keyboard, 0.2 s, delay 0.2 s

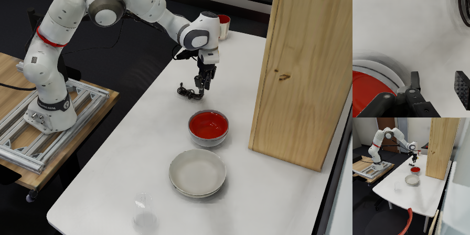R 122 1272 1465, -1 99 -15, 58 13 81, 40. Camera 1406, 0 70 71, 100 0 0

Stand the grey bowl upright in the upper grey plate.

> d11 f1 s14 j1
